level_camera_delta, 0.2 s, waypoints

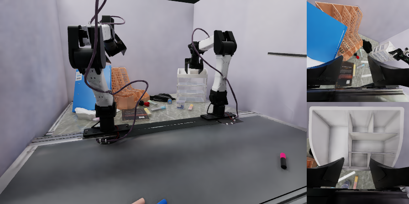R 316 71 1250, 12 61 78, 99 1 -15, 86. L -221 -40 937, -14 28 95, 81 -52 28, 87. Camera 307, 0 24 97, 100 0 0

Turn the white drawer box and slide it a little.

R501466475505505499501 L500500500
